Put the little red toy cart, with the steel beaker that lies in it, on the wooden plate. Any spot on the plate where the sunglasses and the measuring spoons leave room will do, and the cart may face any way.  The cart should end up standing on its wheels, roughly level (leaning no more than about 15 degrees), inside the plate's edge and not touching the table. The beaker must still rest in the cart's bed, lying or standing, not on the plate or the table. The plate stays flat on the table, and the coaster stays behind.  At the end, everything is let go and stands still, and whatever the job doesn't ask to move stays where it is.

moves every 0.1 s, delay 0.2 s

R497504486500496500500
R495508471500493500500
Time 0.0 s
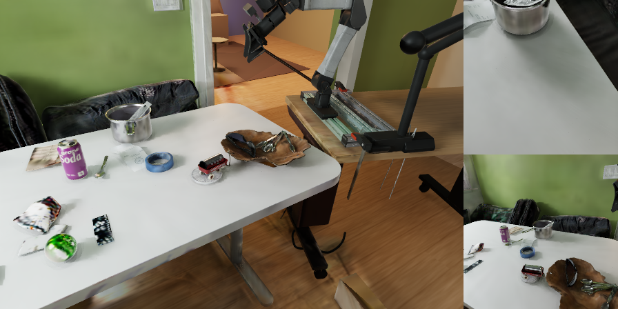C532 R514573546425565491486498599074

R495509470500492499500
R493515467500492498500
R491518467500493498500
R490520462500492498500
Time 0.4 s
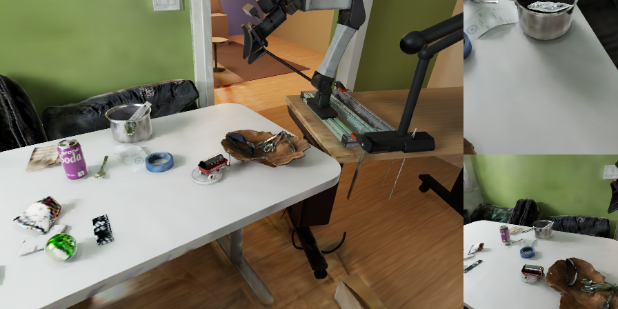C532 R513573537425564484477498597074

R493517469500493498500
R492518470500493498500
R492517468500493498500
R491519460501491498500
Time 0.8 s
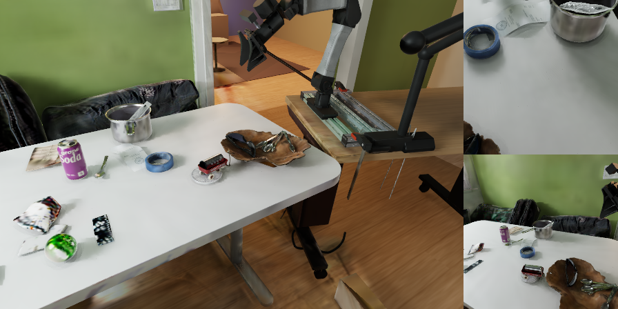C532 R511576526428565476467498594074

R493516466500493498500
R491513467500493499500
R489511466499493500500
R488513459499491500500
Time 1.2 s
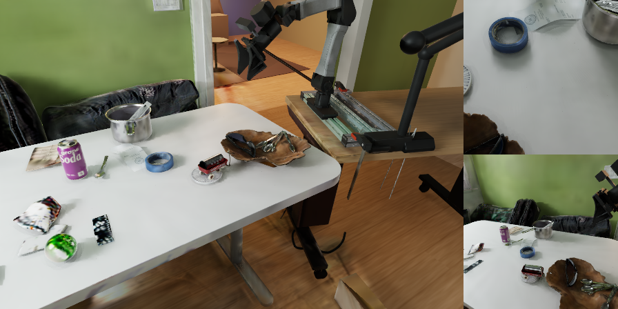C532 R510582514432567470458498591074

R492513466500492500500
R493515466500491499500
R492515465500491499500
R489517458500489499500
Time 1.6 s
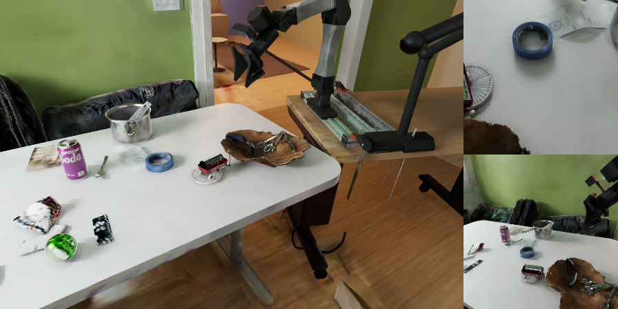C532 R507585504434567464451498587074

R493516465500490499500
R495519465500489499500
R494520465500489499500
R492522458500488500500
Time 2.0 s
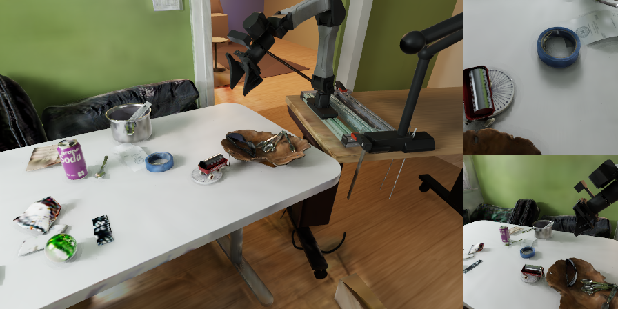C532 R505588494438567459444499583074

R494520465500490500500
R496522466501490499500
R495522467501490499500
R493522465500490500500
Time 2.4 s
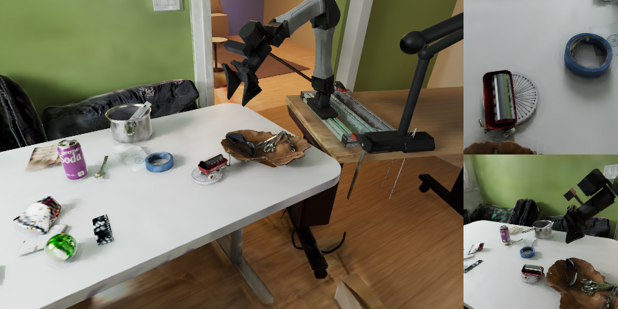C532 R503594483442567453436499577074

R496524468500490499500
R499519479501492499500
R498516483501493499500
R498514484500494499500
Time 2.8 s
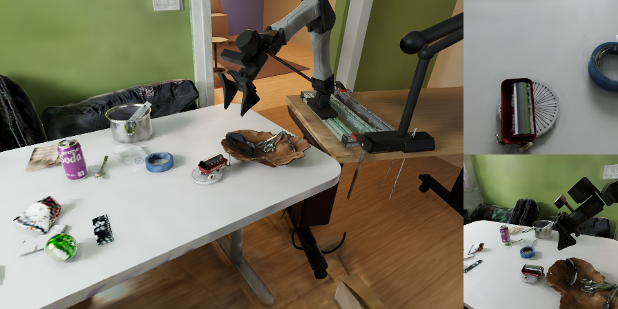C532 R501599473447567448430499571074

R498514483500494499500
R500517484501494499500
R501517487501495498500
R501516489501495498500
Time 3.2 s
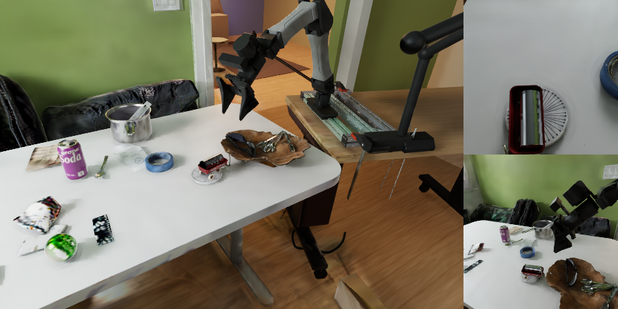C532 R499601469448566446427499569074

R500515489501496498500
R500515489501496499500
R501515489501496499500
R502514492502496498500
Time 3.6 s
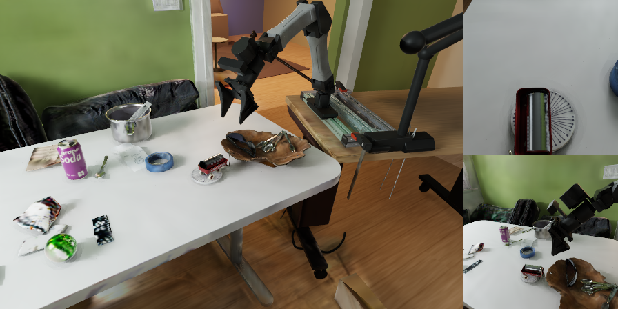C532 R499602467449566445426499567074

R502512495502497498500
R502511497502498498500
R503512499502498498500
R504513499502498498500
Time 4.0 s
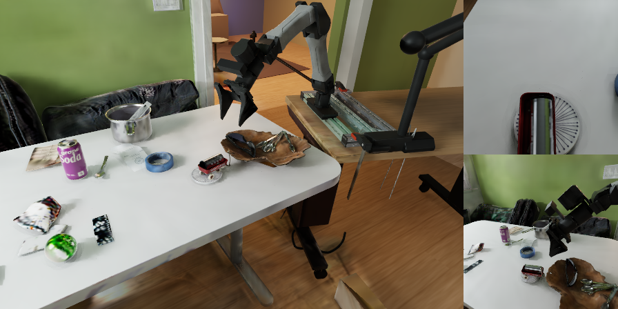C532 R498603465450566444425499566074

R504512499502498498500
R503510499
R502506500
R501503501
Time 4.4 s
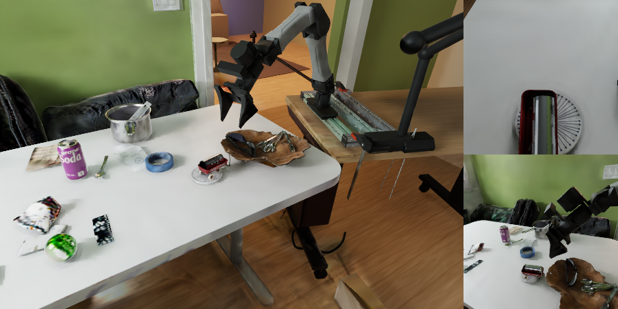C532 R499605465451567444424499565074

hold
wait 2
R494506493501501499500
R487512485502501498500
R480518477503501497500
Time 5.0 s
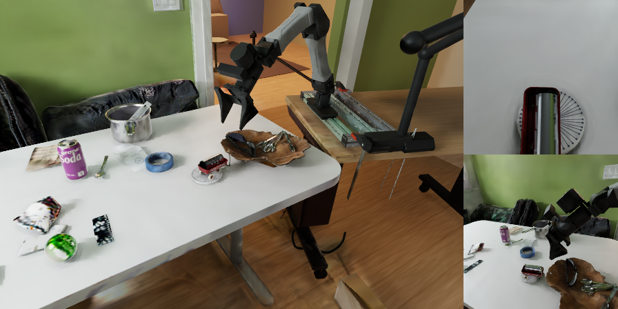C532 R499606465452567444424499565074

R479522475504502496500
R480525476505502496500
R481527478505503496500
R488521487504503496500
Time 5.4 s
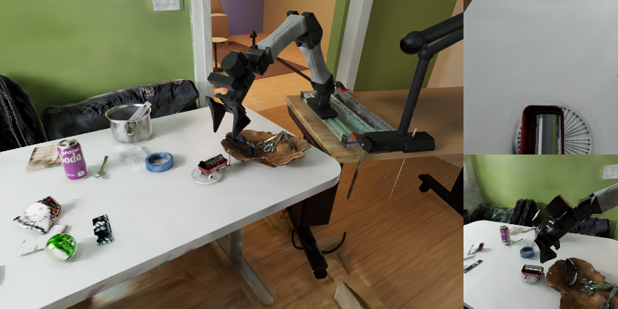C532 R491613455454570445423500563074

R491525491504504497500
R492526494503504497500
R492520494502504498500
R494521495502503499500
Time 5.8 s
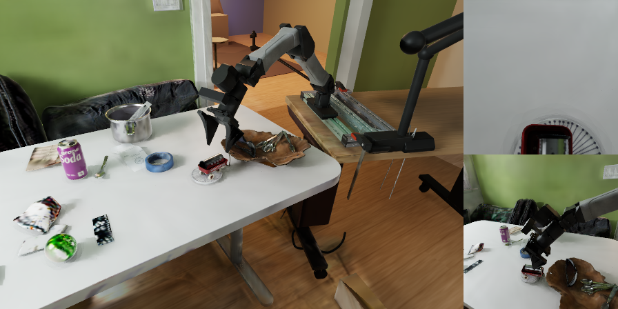C532 R487620450456572447423500564074

R495518497501503499500
R494515496
R494510497
R493507496499503502500
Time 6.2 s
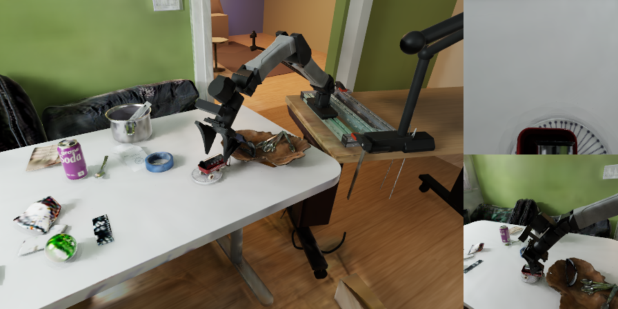C532 R487628449458575449423500564074

R492504495499503502500
R492504494498503502500
R492506494499503502500
R494504496499503502500
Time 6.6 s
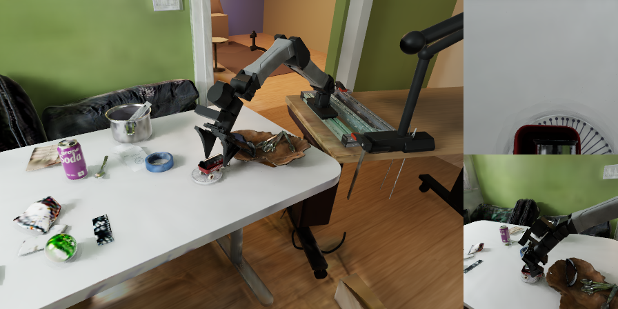C532 R486631448458575449423500564074

R494504496499503502500
R493504496498503502500
R493504496498503502500
R494504497499503502500
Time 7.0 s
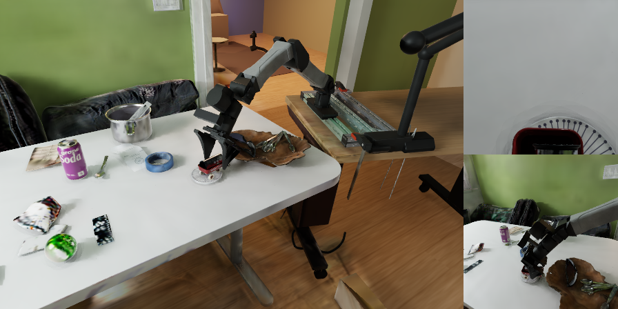C532 R486633448458575449423500564074

R495502498499502501500
R495499498499502502500
R495498497499502502500
R494498498499503502500
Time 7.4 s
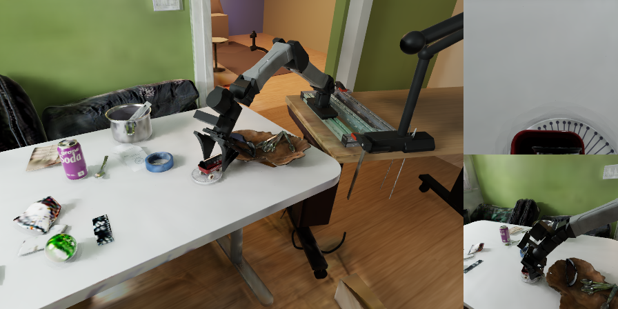C532 R486634448458575449423500564074

R495499498
R497499498
R498499499
hold
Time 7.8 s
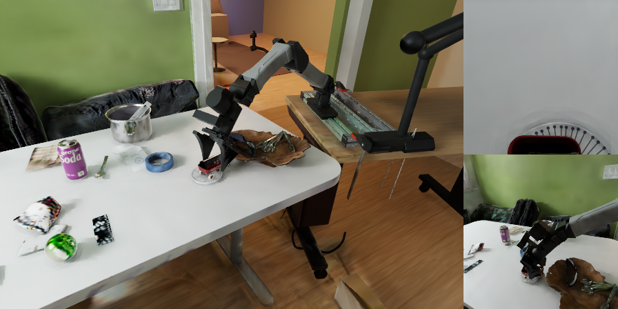C532 R484634447456574449424500566074

hold
hold
hold
hold
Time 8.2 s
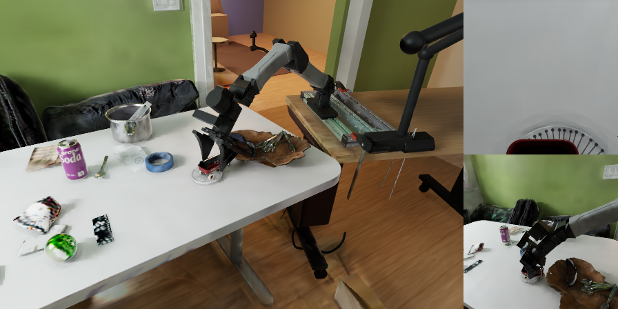C532 R484634447455573449425500566074

R501501500500499500460
R501501500500499500460
R501500500500499500460
R501501501500500500460
R501501501500500500460
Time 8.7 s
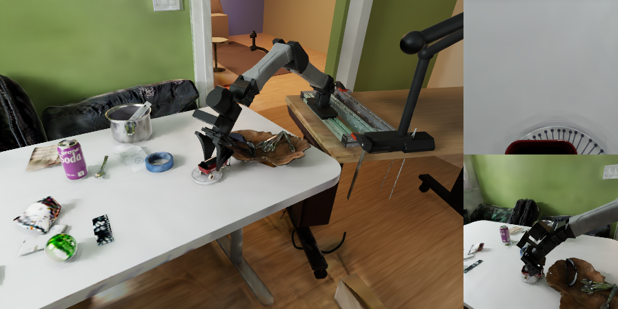C532 R484634447455573449425499566047

R501501501500500500460
hold
hold
hold
R501501501
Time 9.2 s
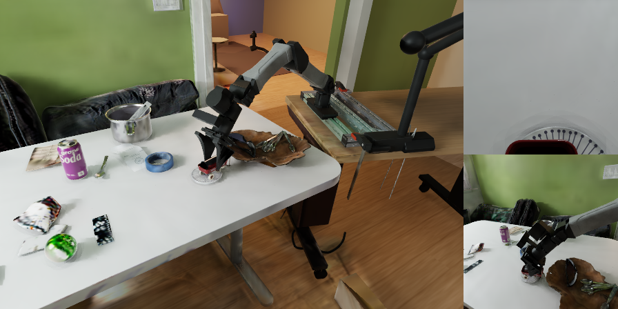C532 R484633447454573449425499566047

R502501502
R502501502
R502501502
R502501502
R502501502
R502501502
R502501502
R502501502
R502501502
R502501502
R502501502
R502501502
R502501502
R502501502
R502501502
R501501501
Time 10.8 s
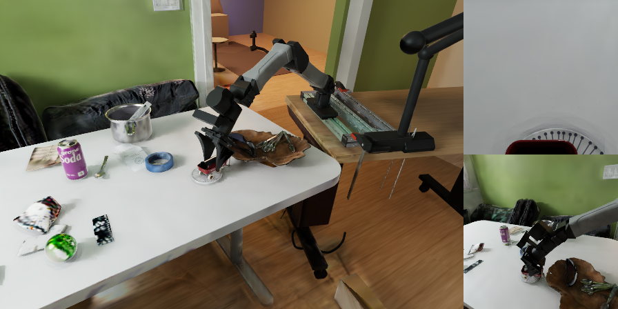C532 R484634447454573449425499566046

hold
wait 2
R503492504502500498490
R505484507503501497490
R506468508503503497490
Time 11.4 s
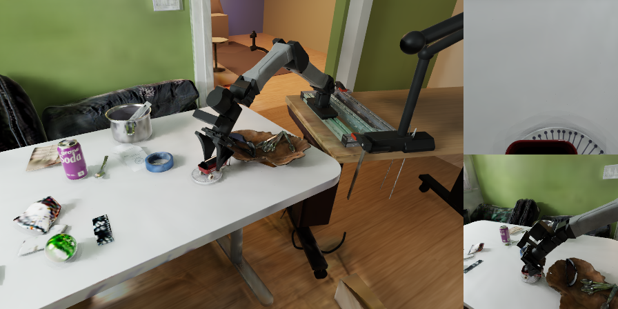C532 R484634447454573449425499566046

R505452507502506499490
R500431504498510503490
R495412500495513507490
R491417494492511509490
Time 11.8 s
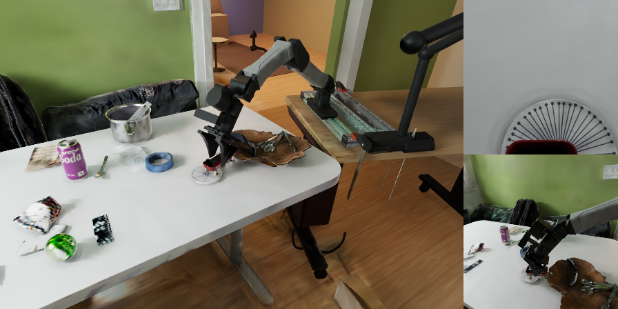C532 R488632452460580456427500568046

R487431489491507511490
R494433493490512511490
R503431498489517510490
R515438504490522508490
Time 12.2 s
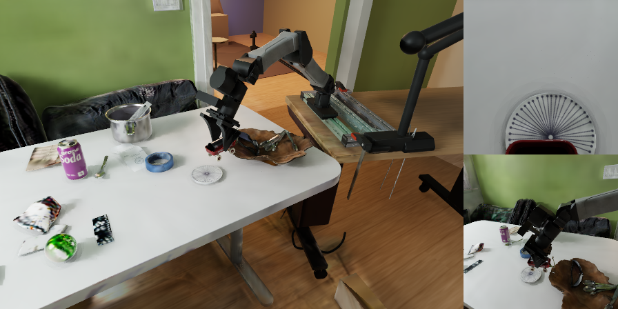C532 R490618454456581461433499575046

R523447506490524507490
R514459501490520507490
R513474502490520506490
R513483504491522506490
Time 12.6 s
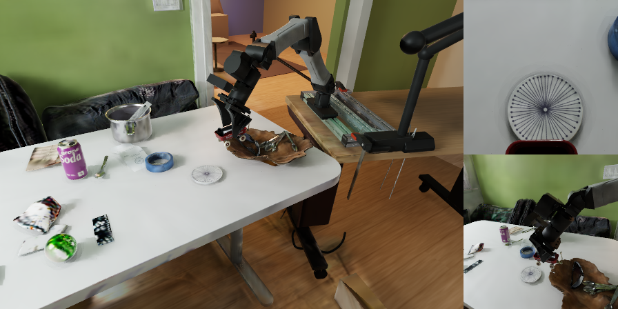C532 R501608459450581470448499585046

R513485505491520505490
R512479504490521507490
R515475501488522508490
R512474499488520508490
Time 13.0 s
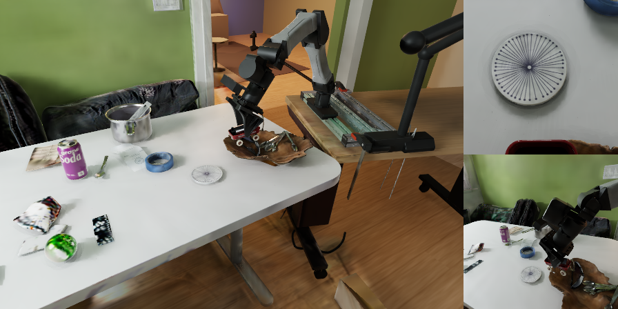C532 R511613465449584482464498593046

R514476499488521508490
R515480501488523508490
R512483501489520507490
R515487500488521507490
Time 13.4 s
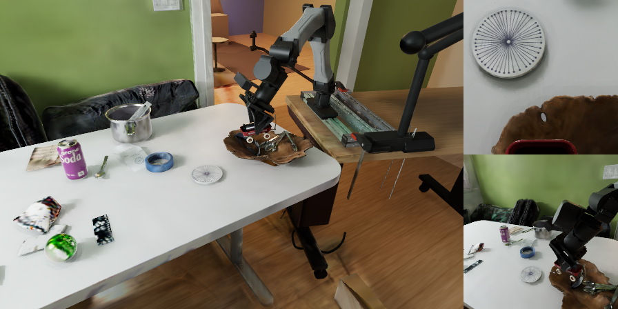C532 R521612470446584491481499598046

R516491499486524507490
R514499498487523507490
R508503493487520507490
R499504489487517508490
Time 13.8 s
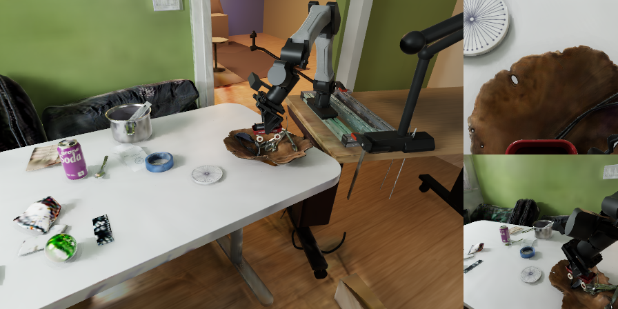C532 R531616475447585500500499600046

R494502487487514508490
R489496483487511509490
R487494480488508509490
R486494479489506509490
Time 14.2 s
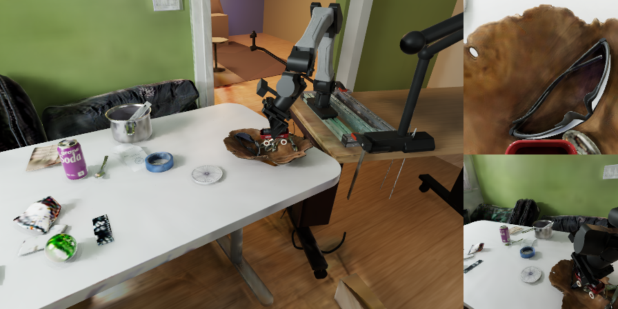C532 R536622479448585507513499599046

R486496480490505508490
R487499481491504507490
R487501482491504507490
R488503482492503507490
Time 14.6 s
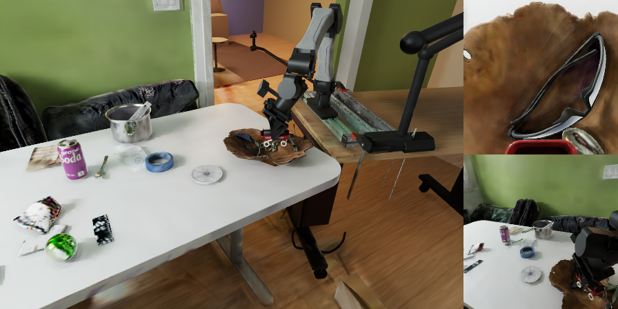C532 R536623478447584508517502598046

R488504483493503506490
R487502482493502506490
R487499481492502507490
R486496481492501507490
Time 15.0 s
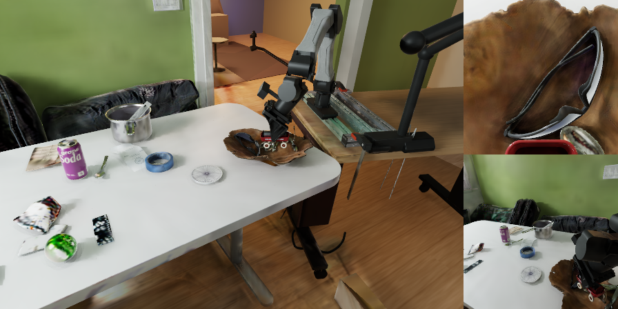C532 R536625479447584509519502598046

R486496481492501507490
R486495481492501507490
R487495481493501507490
R488495483493501506490
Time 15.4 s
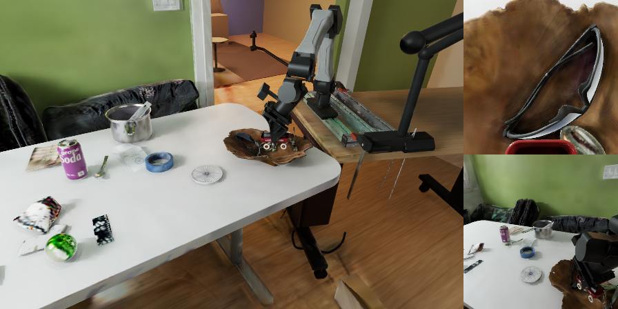C532 R536625478446584508519503598046

R490496486494501504490
R492495489495501503490
R494496492497500502490
R496496495
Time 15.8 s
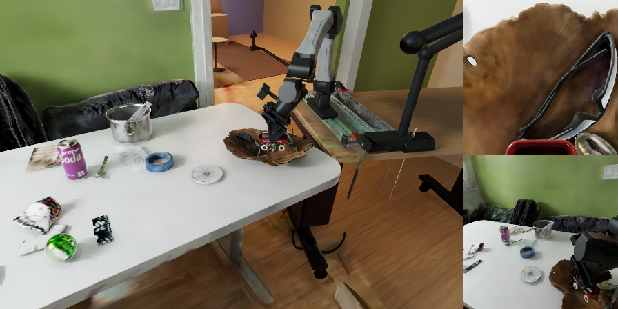C532 R534625475443582505520508598046

R498497497
R499497498
R499498499
hold
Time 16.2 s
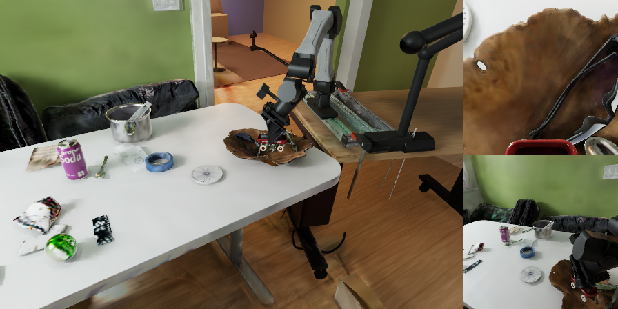C532 R533624474442581504520510598046

hold
hold
hold
hold
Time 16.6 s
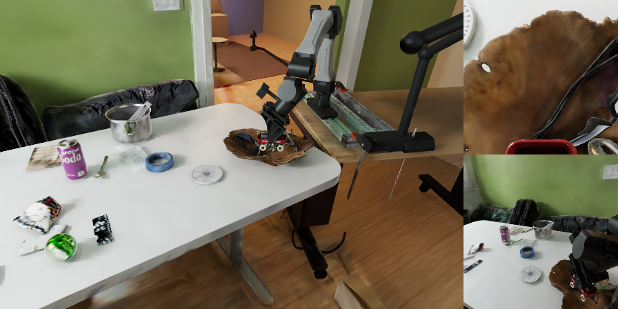C532 R533624474442581504520510598046

R501500501
R501500501
hold
R501500501
R501500501
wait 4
R500507502500501501490
R500512503499502502490
R500513503499502502490
R500517506500502502490
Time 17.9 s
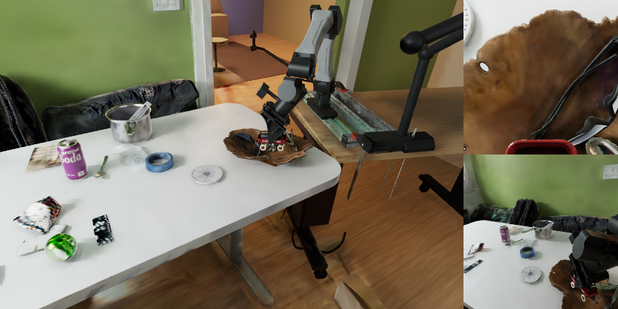C532 R533624474442581503520510598046

R499518506500502502490
R498517506500502503490
R498517505500503503490
R499513504500502502490
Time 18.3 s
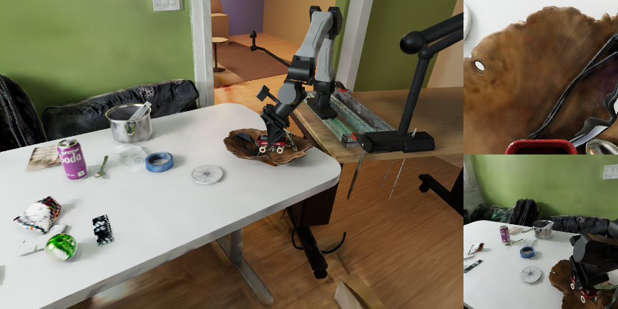C532 R533628474441581504520510597046

R498512504
R497513505
R498514506
R500513506
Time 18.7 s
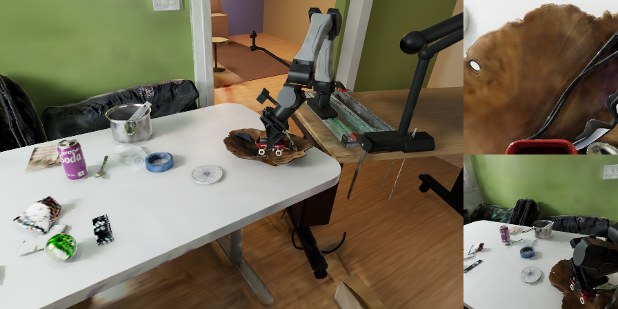C532 R532629474440580503520511597046

R501513507
R502513508
R503513508
R503513509
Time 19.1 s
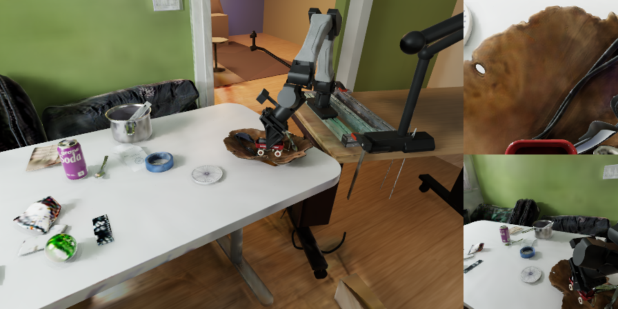C532 R531629473439579503520512597046

R503512508
R504512508502501498490
R505511508502501497490
R505511508502501497490
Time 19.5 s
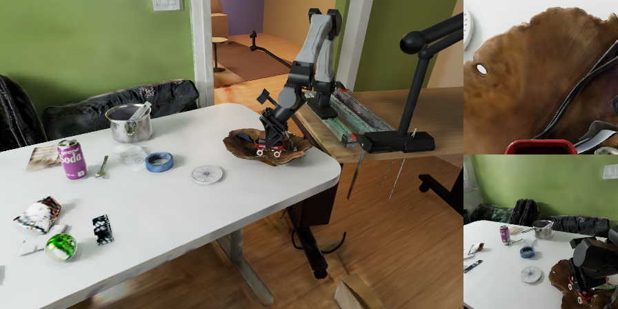C532 R531630473437578502520513597046

R505511508503501497490
R505511508503501497490
R506505504500501498490
R506498500497501499490
R509497498495501498490
R512497497493501496490
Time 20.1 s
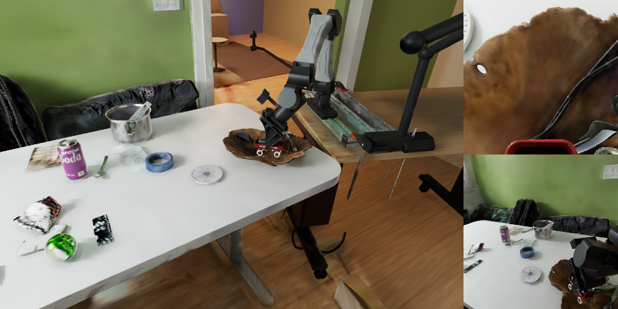C532 R531630473437577502520514597046

R513499496493501494490
R513501496493500493490
R513502497494499492490
R512503497494499492490
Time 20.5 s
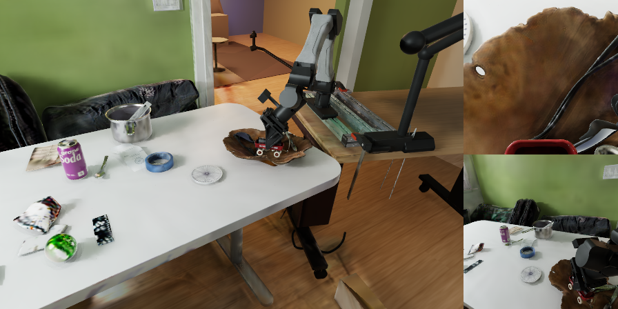C532 R531630473436577501522517596046

R510503498495499492490
R508503498495499493490
R505502500496499493490
R503501501496499494490
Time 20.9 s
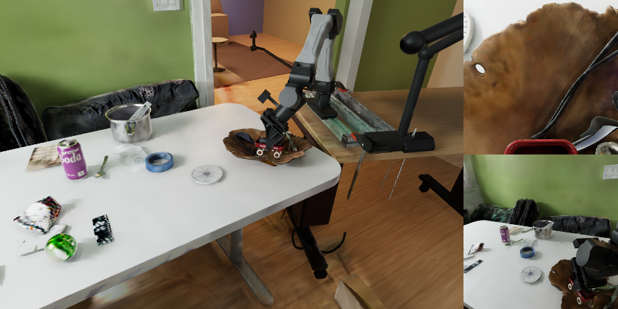C532 R531630473437577500522519596046

R500500502497499495490
R498499502498499495490
R497498504499499496490
R495497504499499497490
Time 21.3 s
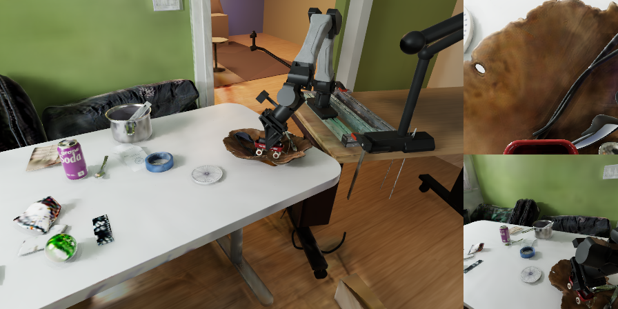C532 R531630473438579497523521595046

R495496504
R494496504
R496496504
R497496503
